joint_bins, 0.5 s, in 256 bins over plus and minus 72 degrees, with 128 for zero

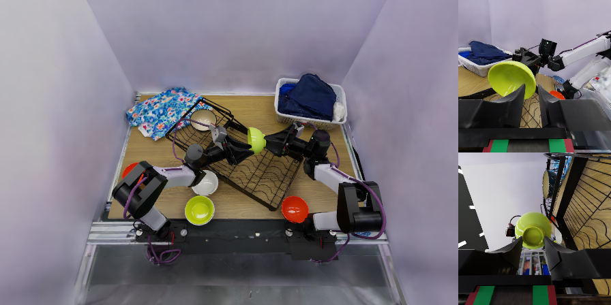R joints 4 78 32 43 -56 87, 306 -119 220, 50 87 -4, -4 -3 -100, 49. L joints -39 91 36 74 33 -30, 258 -45 239, 27 -93 26, -93 -18 32, 30. Camera -162 36 949, 49 -1 -87, 0 -100 1

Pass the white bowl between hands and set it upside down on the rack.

138 138 169 50 138 61 22 130 85 127 53 119 150 91
